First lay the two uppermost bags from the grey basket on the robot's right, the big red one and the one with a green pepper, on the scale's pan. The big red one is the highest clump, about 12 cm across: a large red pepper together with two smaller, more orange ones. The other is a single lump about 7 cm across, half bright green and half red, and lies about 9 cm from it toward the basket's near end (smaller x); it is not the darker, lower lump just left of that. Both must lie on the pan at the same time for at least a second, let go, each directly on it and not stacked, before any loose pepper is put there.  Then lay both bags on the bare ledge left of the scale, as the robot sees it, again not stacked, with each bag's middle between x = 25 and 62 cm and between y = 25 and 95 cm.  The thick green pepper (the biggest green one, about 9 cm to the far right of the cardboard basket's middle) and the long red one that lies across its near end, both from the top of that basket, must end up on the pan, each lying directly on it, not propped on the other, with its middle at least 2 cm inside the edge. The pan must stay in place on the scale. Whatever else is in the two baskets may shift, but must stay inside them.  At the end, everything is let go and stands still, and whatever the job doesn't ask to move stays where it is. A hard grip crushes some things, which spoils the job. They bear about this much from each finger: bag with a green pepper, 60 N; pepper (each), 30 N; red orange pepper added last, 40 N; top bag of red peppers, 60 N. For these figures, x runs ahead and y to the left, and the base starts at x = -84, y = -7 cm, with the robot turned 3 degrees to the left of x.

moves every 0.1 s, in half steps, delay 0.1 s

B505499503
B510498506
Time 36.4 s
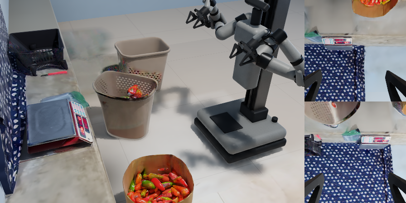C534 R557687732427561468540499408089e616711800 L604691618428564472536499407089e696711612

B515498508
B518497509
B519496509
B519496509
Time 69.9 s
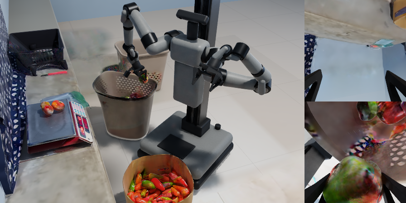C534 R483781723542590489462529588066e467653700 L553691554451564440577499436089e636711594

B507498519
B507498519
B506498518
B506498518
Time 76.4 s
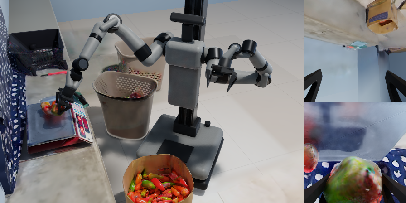C534 R378737570445580476540500408066e446653647 L571691551469564430591499458089e641711611

R478552473510488518500e487548469
R487560486504494509500e484550483
R493548499
R494532502
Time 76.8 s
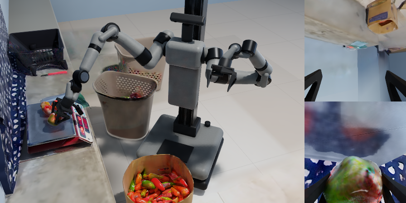C534 R375747565438575476547511412066e444661640 L571691551469564430591499458089e641711611

R494506496
R494494492
R496496495
R498494494
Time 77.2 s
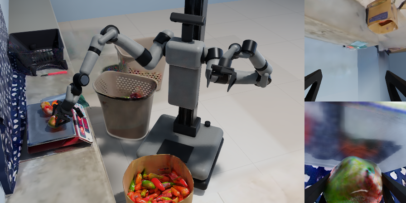C534 R374750566438575477546511412066e443663639 L571691551469564430591499458089e641711611

R498494494
R498494494
R498494494
R497496499
hold
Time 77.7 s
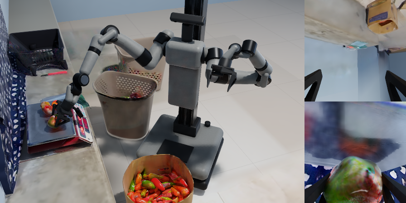C534 R374750565438575476546511412066e443663639 L571691551469564430591499458089e641711611

hold
R500498500500500500524
R500498500500500500524
R500498500500500500515
hold
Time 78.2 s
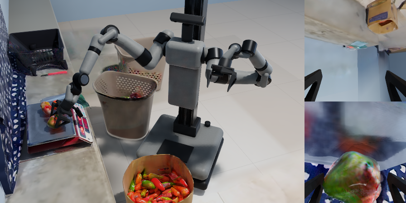C534 R374749565437574476546511412088e443663639 L571691551469564430591499458089e641711611

R511494506
R519484509
R537458515
R546442522
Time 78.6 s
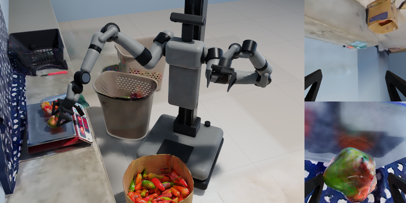C534 R377746566438574476547511412089e444659641 L571691551469564430591499458089e641711611

R549430538496502495500
R540424555492506490500
R535426579484510483500
R536426587478510479500e550428588
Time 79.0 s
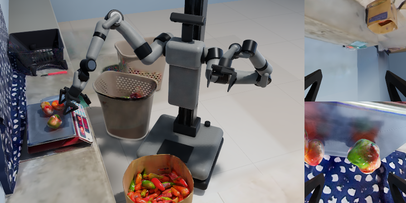C534 R385734577440577477544507410089e450646652 L571691551469564429591499459089e641711611

R528436599477510481500e559434579
R525446600477508486500
R507474599482508492500
R494496594487506499500
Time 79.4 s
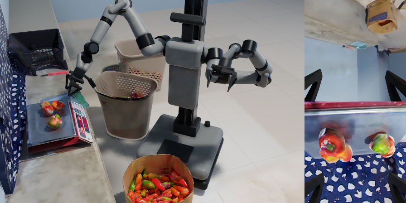C534 R388724599447579469535488407089e460634666 L571691551469564429591499459089e641711611

R484518561493504503500
R482530536496502502500
R483530505
R483538501
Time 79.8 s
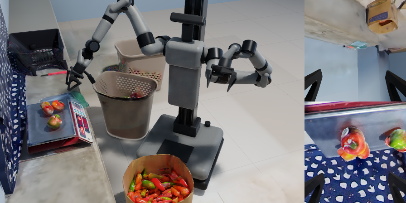C534 R385726610445576466533483407089e463632668 L571691550468564430591499458089e641711611

R493528494
R500512496
R502504499
hold
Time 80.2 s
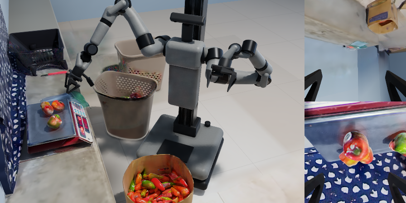C534 R383730610445577466533483407089e459635667 L571691550468564430591499458089e641711611

hold
R496512495
R492522491
R479546481
R470564476
R462576477
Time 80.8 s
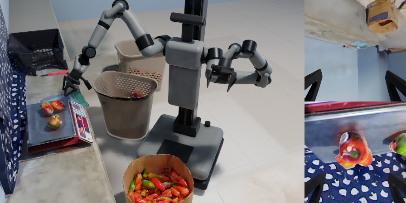C534 R379734606445576465534483408089e455640666 L571691550468564430591499458089e641711611

R460582478
R469566483
R483554492
R490540498
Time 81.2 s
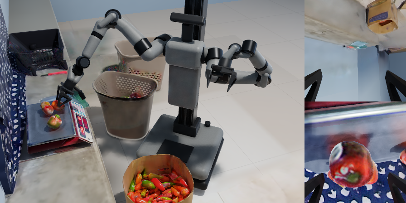C534 R371746601444575465533482407089e446652664 L571691550468564430591499458089e641711611

R493530499
R500520500504500498494
R503512503502500499494
R505506502501500497488
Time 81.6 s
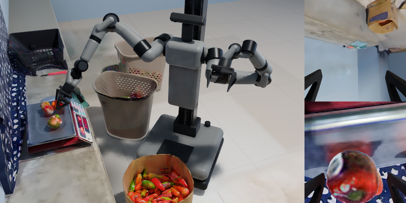C534 R369750600444576466533483407085e443657664 L571691550468564430591499458089e641711611

R505506502501500497488
R505506502501500497488
R505506502501500497488
R503506503501500497488
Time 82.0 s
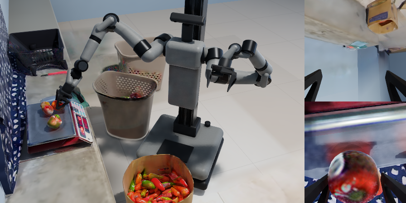C534 R369750600444576466533483407066e443657664 L571691550468564430591499458089e641711611

R505504502501500497488
R504506500501500497488
R502502499500500500488
R503504501500500500494
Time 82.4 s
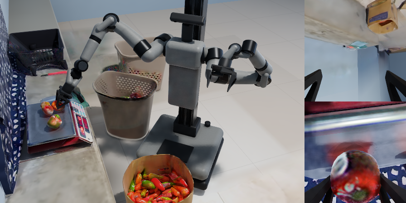C534 R369750600444576466533483407057e443657664 L571691550468564430591499458089e641711611

R503502501500500500494
R502502499500500500494
R502502499500500500504
hold
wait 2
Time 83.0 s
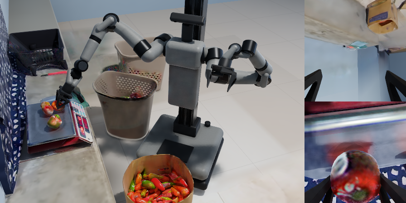C534 R369750600444576466533483407057e443656664 L571691550468564430591499458089e641711611

R501488502
R501472502
R503446501
R498416496
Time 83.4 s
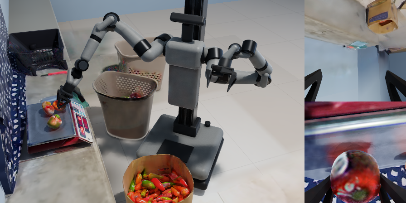C534 R371749601446577467533483407057e444655664 L571691550468564430591499458089e641711611

R511406480494500511500
R531412470489500515500
R569440458487500514500
R585450449485502517500
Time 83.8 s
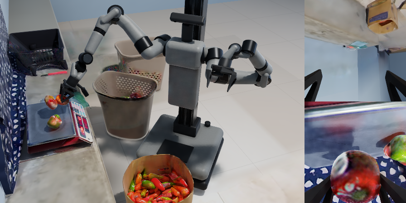C534 R379738597444574464534481408057e450645665 L571691550468564430591499458089e641711611

R593462432486500519500
R590472430486498519500
R570484435489496515500
R556494444494496511500
